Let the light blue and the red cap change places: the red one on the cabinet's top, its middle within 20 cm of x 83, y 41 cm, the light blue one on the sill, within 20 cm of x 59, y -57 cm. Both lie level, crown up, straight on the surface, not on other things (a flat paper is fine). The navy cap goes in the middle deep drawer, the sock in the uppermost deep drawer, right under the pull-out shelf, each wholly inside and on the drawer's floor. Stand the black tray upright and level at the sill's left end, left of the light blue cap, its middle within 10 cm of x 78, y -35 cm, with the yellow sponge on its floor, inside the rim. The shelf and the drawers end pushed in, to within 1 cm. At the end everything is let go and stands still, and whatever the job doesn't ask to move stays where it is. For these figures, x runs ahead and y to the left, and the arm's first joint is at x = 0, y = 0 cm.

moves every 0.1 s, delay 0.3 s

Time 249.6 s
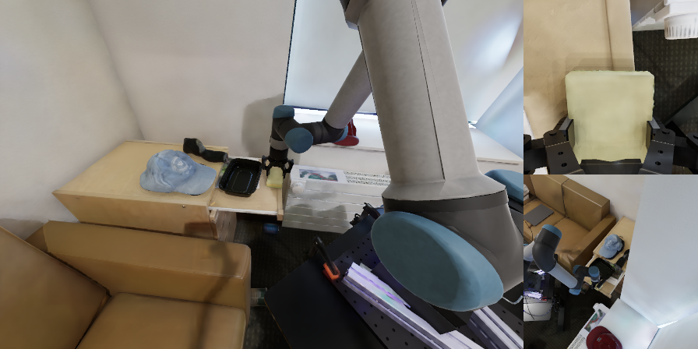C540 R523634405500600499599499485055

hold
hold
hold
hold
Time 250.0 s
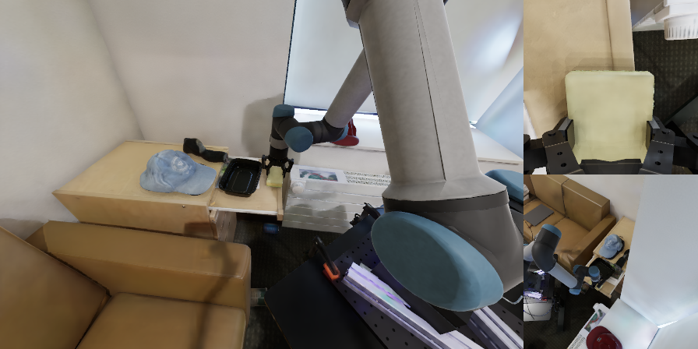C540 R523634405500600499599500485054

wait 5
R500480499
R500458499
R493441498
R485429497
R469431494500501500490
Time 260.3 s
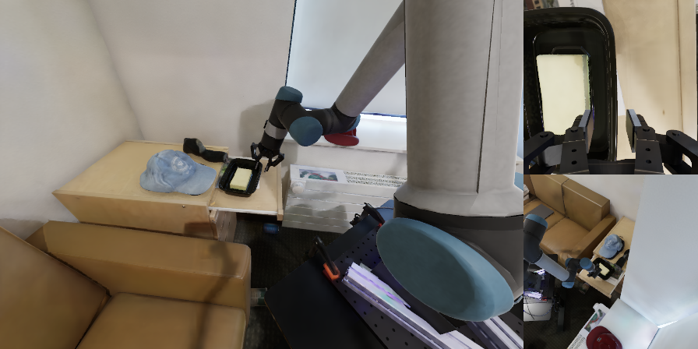C540 R505613393476597504595525483031

R503497500501500502500
R504497500
R504497500
R504497500501500502500
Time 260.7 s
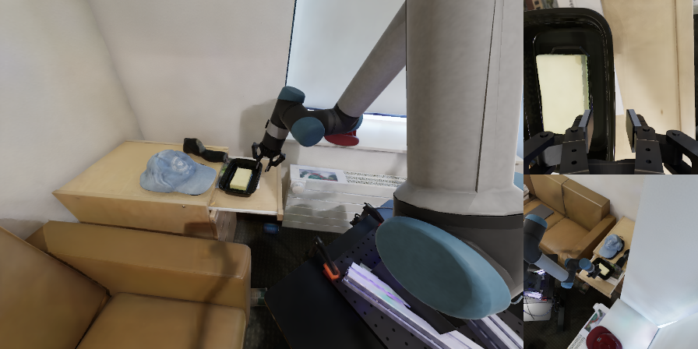C540 R506613393475597504595526483031

R503497500
R502497500
R501497500
R501497500
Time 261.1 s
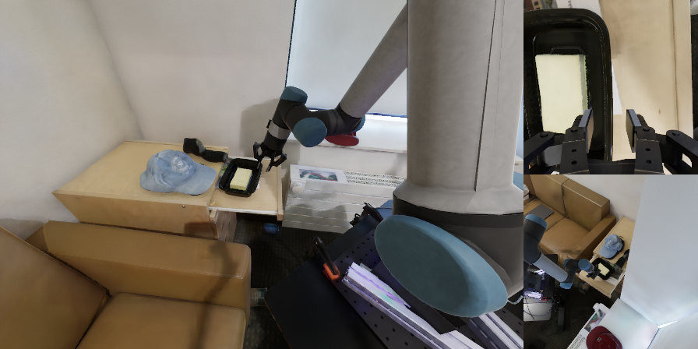C540 R507613392473596504595527483031

R500498500
hold
hold
hold
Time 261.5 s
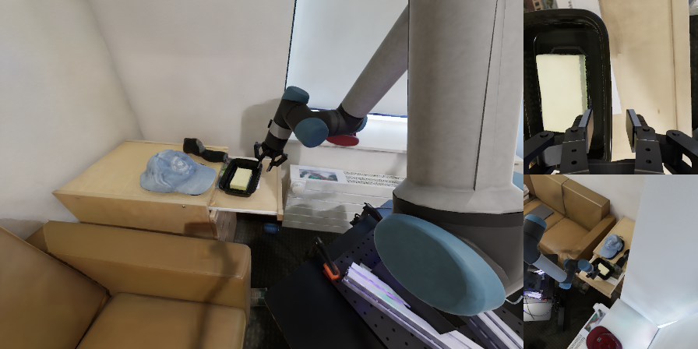C540 R508612392473596505595528483031

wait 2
R498506500
R497512501
R495517501
R494521501
R493523501
R493523500
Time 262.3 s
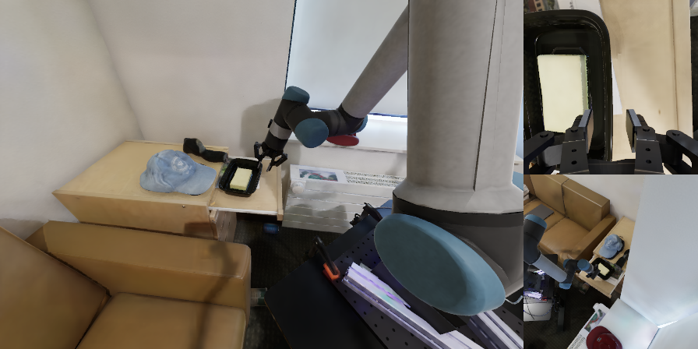C540 R507613393472596505594528483031

R494521500
R495520500
R495518500
R496517500
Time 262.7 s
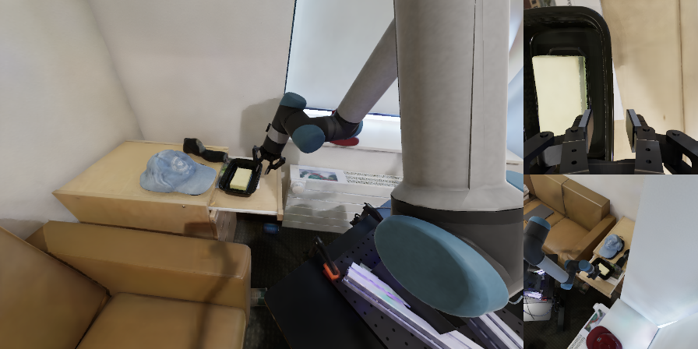C540 R506617393472596505594528483031

R496516500
R496515500
R497514500
R497513500
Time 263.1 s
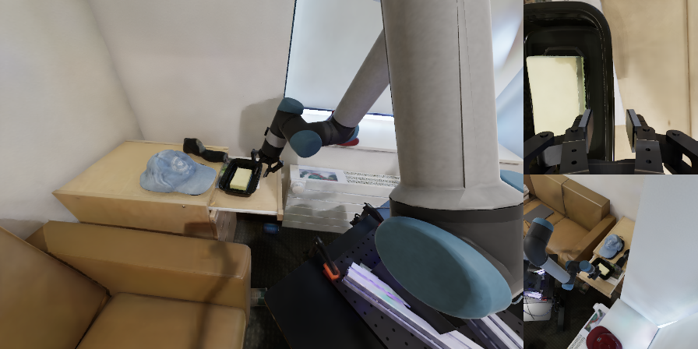C540 R505621393472596505594528483031

R497511500
R497511500
R498510500
R498509500
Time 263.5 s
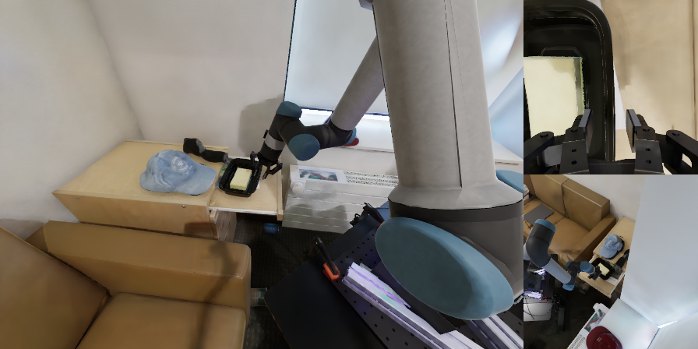C540 R504624393472596505594528483031

R498509500
R498508500
R499508500
R499507499
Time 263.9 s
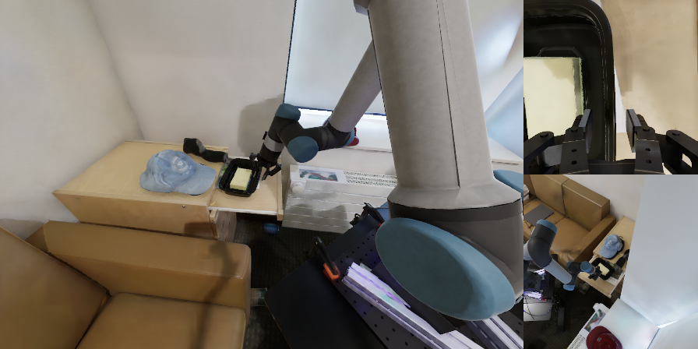C540 R503625393472596505594528483031

R499507499
R499507499
R499507499
R499507500
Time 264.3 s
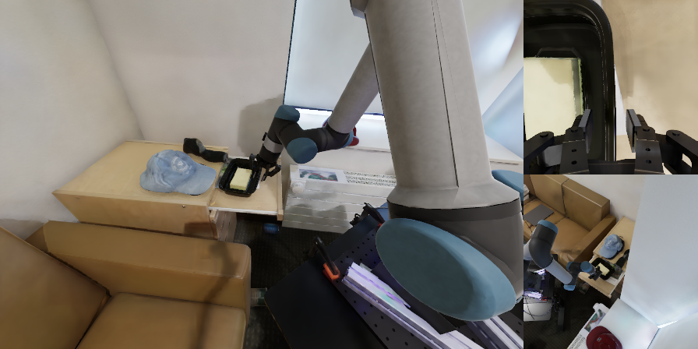C540 R503626393472596505594528483031

R498507500
R498508500
R498508499
R499507499
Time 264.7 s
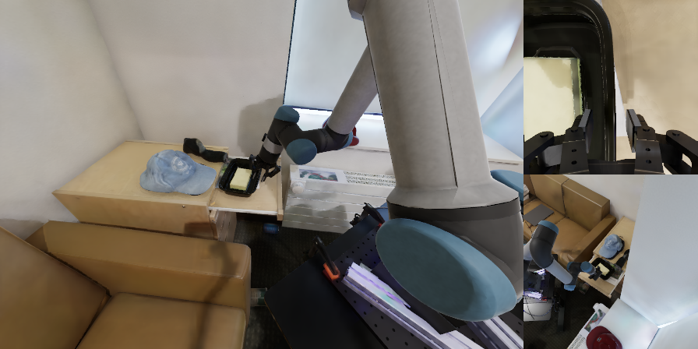C540 R503627393472596505594528483031

R499506499
R500505499
R500504499499499500469
R500503499499499500469
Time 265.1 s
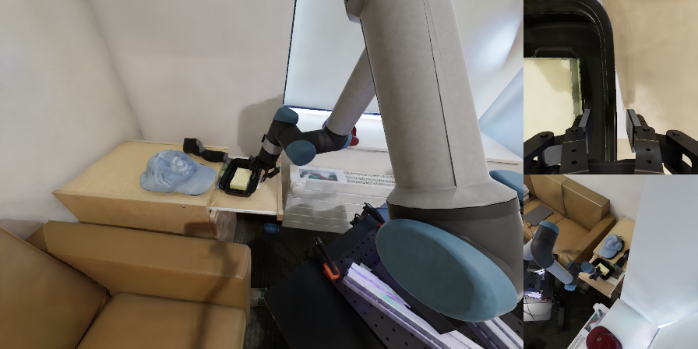C540 R502628393472596505594528483031

R500502500499499500469
hold
R500500500500500500479
R501500500500500500489
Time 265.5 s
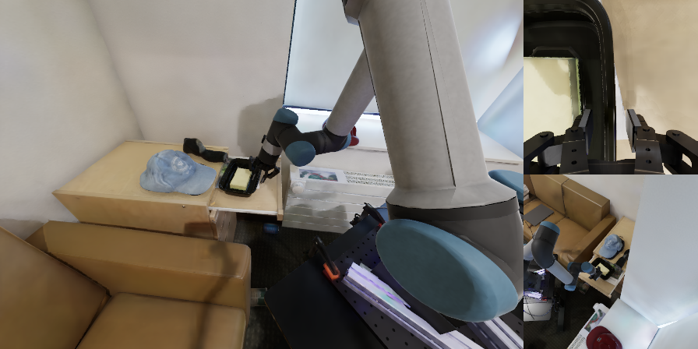C540 R502629393472596505594528483026

R501500500500500500489
R501500500500500500489
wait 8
R508478499
R515457499
R528441503
R540431507500500500490
